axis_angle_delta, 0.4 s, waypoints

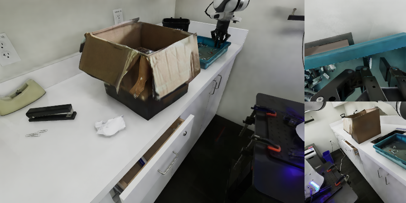R 486 -533 33, 0 1 -100, -90 44 0, 24. Camera 398 623 439, 35 -68 -64, -89 -45 -1

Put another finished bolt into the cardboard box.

position: 0.3 0.1 -2.0; rotation: -0.70 0.18 0.69 0.2; gripper: 2.4
